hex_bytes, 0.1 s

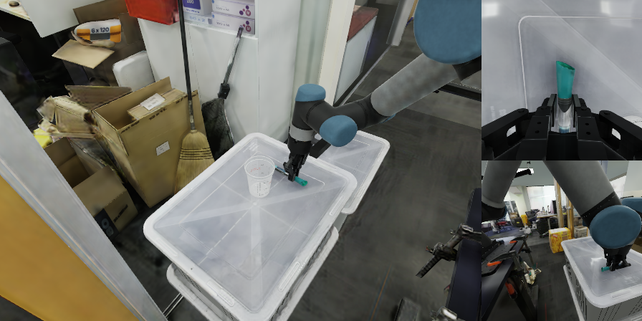R 143 685 629, -9 99 -11, -63 -14 -76, 18. Camera 713, -3 70 72, 100 5 0

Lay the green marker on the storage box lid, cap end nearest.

800800800800800800FFF
